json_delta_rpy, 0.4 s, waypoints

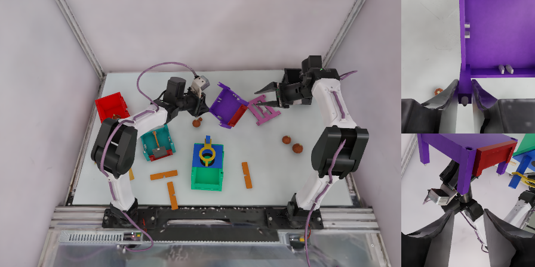R 377 -178 262, 23 75 -62, -88 -11 -46, 36. L 424 19 143, 47 -75 -47, -79 -59 16, 14. Camera -174 13 968, 50 3 -87, 1 -100 -3

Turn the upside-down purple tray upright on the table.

{"right": {"position": {"x": 0.1, "y": -0.5, "z": -1.8}, "rotation": {"roll": -0.1, "pitch": 0.2, "yaw": -0.1}}, "left": {"position": {"x": -31.7, "y": -9.3, "z": -32.6}, "rotation": {"roll": 19.9, "pitch": 19.1, "yaw": 27.1}, "grip": 0.00}}
